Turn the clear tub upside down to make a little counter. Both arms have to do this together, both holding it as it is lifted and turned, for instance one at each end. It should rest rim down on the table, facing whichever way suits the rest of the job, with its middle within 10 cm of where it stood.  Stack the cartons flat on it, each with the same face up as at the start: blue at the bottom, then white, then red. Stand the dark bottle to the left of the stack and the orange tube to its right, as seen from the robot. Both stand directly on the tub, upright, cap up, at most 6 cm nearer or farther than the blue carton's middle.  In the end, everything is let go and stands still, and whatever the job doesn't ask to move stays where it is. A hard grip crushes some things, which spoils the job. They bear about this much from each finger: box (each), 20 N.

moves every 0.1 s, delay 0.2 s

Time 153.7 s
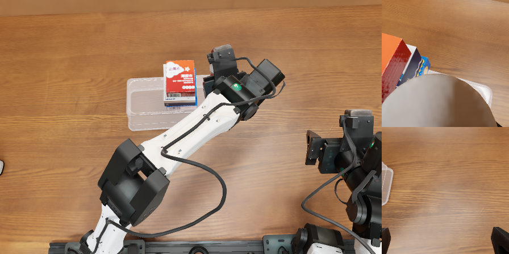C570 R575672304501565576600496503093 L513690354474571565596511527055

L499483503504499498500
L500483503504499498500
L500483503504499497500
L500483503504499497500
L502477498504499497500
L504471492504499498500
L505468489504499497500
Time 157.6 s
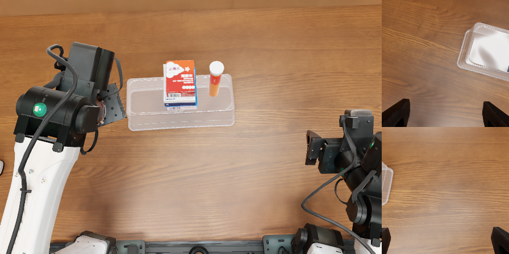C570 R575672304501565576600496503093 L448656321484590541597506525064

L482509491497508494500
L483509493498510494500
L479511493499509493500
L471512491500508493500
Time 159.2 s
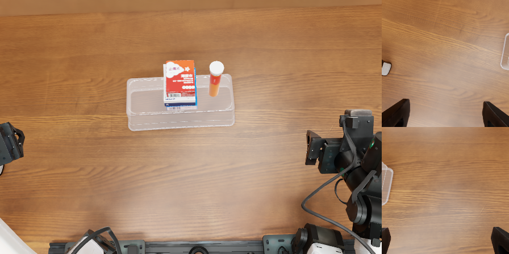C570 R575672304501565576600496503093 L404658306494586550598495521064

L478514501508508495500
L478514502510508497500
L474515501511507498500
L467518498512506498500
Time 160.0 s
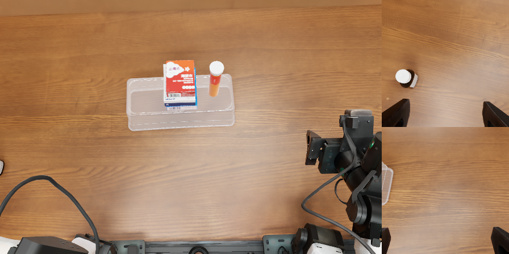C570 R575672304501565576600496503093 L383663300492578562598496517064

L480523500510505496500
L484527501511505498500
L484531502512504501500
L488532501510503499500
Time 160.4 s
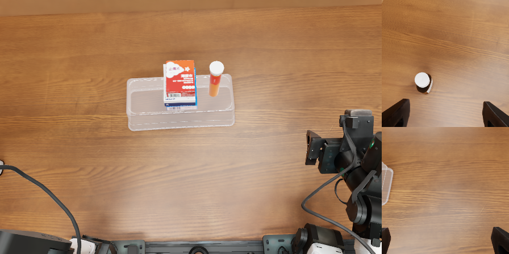C570 R575672304501565576600496503093 L373668298490574567599499516064

L494539502510503497500
L496541503511503499500
L499543502510502497500
L502539503509502496500
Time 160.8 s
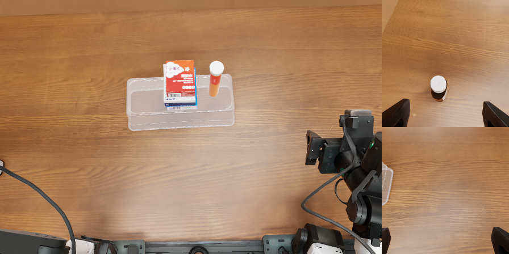C570 R575672304501565576600496503093 L366676297484568572599506516064

L503533504509502496500
L504529503508503495500
L505526503507503494500
L505523503507503495500
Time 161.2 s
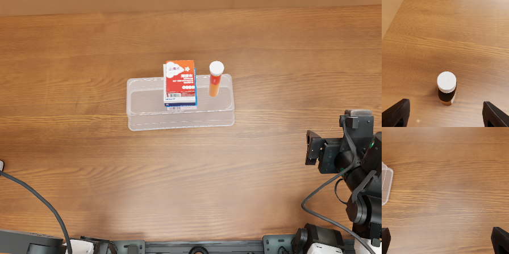C570 R575672304501565576600496503093 L364685296481564575598509517064

L506520503507502495500
L506519503506502495500
L506518503506502495500
L506519503506502495500
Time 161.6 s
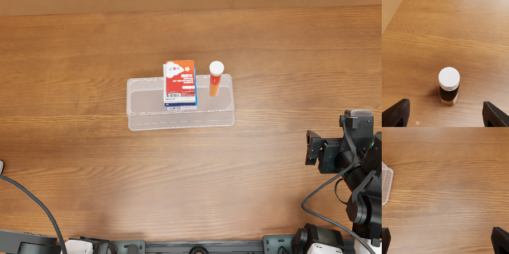C570 R575672304501565576600496503093 L363690296480562576598510517064

L507519503506502494500
L508516503506503493500
L508513503505503493500
L508511503505502494500
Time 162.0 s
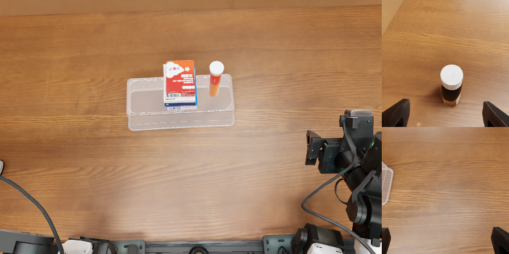C570 R575672304501565576600496503093 L362692296480561577598511517064

L508509503505502495500
L508509503505502495500
L508509503505502495500
L506508503504502495500
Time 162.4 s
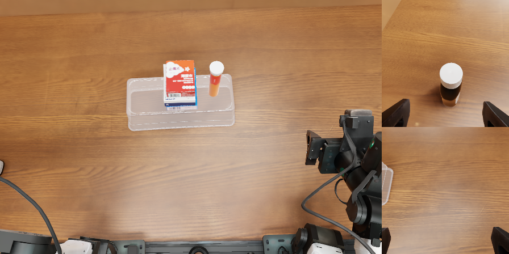C570 R575672304501565576600496503093 L363693296480560577598510517064

L504505502503502497500
L502501502
hold
hold
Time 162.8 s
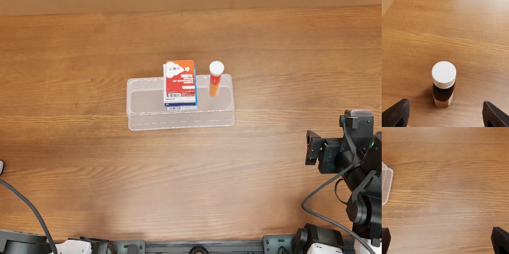C570 R575672304501565576600496503093 L364695297484558580599505516064

hold
hold
L497500499500505500500
L494500498500510500500
L489495498500513502500
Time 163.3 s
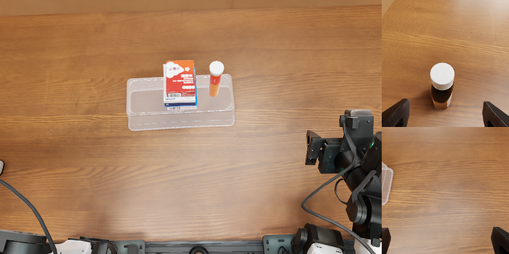C570 R575672304501565576600496503093 L365696297486558580599504514064

L484487501501512508500
L484485501502513510500
L485487501502514508500
L486489500502512507500
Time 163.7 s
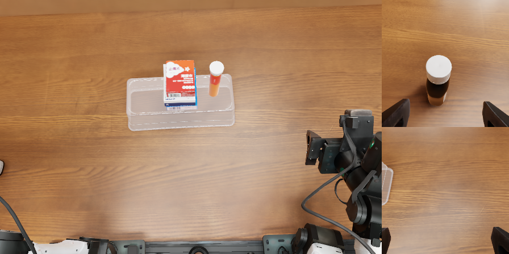C570 R575672304501565576600496503093 L364697297498559581600499503064

L488490501502508508500
L491490501501504508500
L493490501501502506500
L493491501501501504500
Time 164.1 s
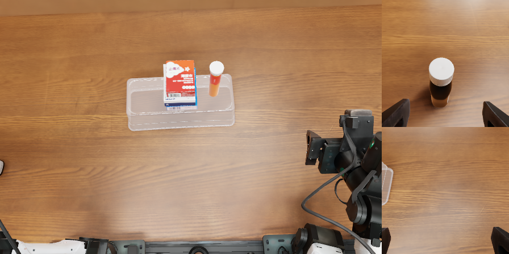C570 R575672304501565576600496503093 L363697297504558581600502493064

L493491501501501503500
L495492500
L497496500
hold
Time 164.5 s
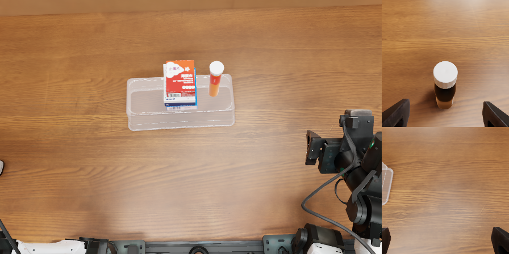C570 R575672304501565576600496503093 L362695297503557582600505492064

hold
hold
hold
hold
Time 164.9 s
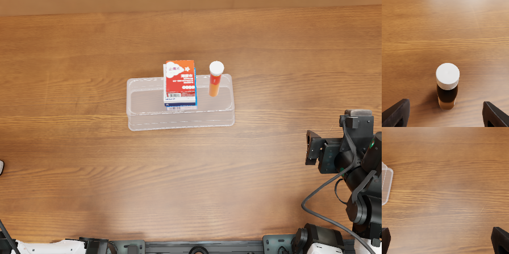C570 R575672304501565576600496503093 L361694297503557582600506492064

L501512509500504500500
L501524518500508500500
L502533523499511500500
L502527523500510501500
L502520520500507503500
L501516517500503504500
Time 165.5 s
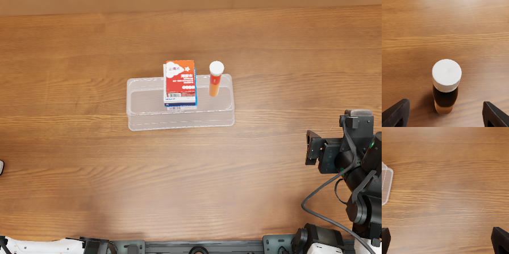C570 R575672304501565576600496503093 L362702301511557581599502486064

L504516516
L510519514499501497500
L514521510498500494500
L513520508498500494500
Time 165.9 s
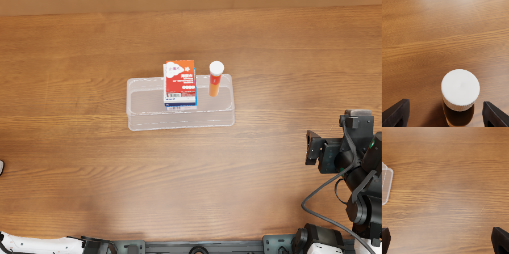C570 R575672304501565576600496503093 L359706307510557582598510482064

L512517507498500495500
L511517507498500495500
L512517507498500496500
L512517507498500496500
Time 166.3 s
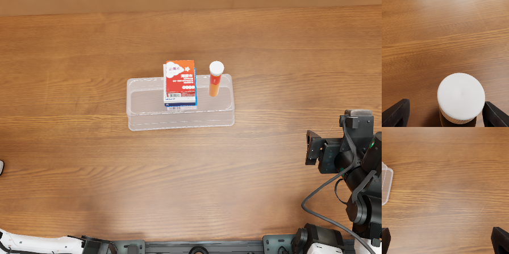C570 R575672304501565576600496503093 L360709309510556582598509481064

L513515506498500495500
L512513504497500495500
L511511502497500496500
L510510501498500496500
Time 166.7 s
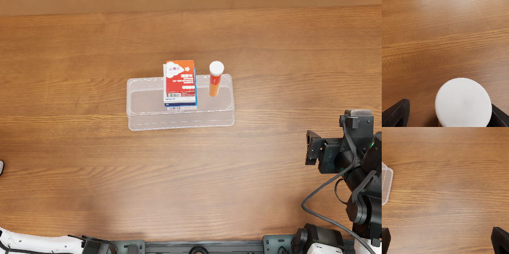C570 R575672304501565576600496503093 L361711311511556582598508481064

L510510501498500497500
L510510501498500497500
L508508501498500497500
L504505500
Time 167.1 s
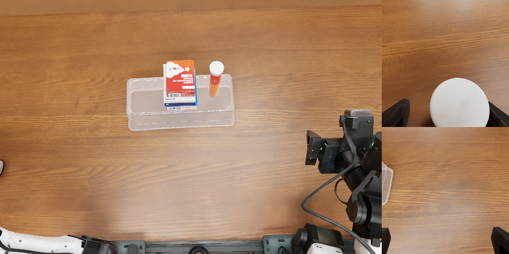C570 R575672304501565576600496503093 L362712311512556582598507481064

L502503500
L501502500499500500462
L501502500499500500462
L500500500500500500483
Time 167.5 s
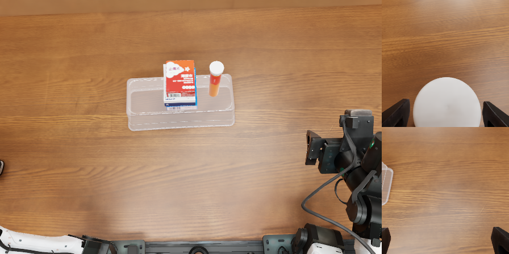C570 R575672304501565576600496503093 L363713311513557581598504481055

L500500500500500500494
L500500500500500500494
L500500500500500500494
L500500500500500500504
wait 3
L500490500
L500480500
L501467501500501501500
L499454502500502504500
